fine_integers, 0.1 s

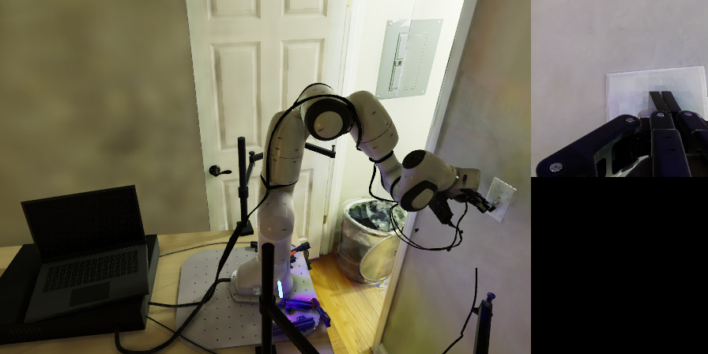R -678 56 307, -85 6 -53, -9 -100 2, 0. Camera 140 842 954, -11 -85 -52, -99 13 0
-67797,5555,30696,-27268,1330,15099,0

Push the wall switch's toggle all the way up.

-67780,5604,32593,-27260,891,14788,0
